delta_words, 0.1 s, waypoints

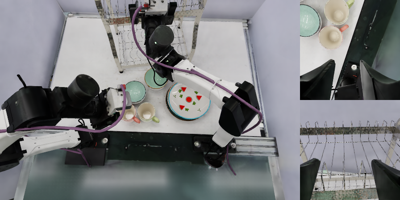R 0 432 485, -7 -26 96, 100 2 7, 87. L -122 535 114, 61 78 12, 28 -6 -96, 44. Camera 827, 0 95 30, 100 0 0

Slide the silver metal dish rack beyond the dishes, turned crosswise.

R right 10 up 10 near 50 tipaway 1 tipleft 1 close 1 L down 40 away 30 tipnear 4 ccw 6 tipleft 9
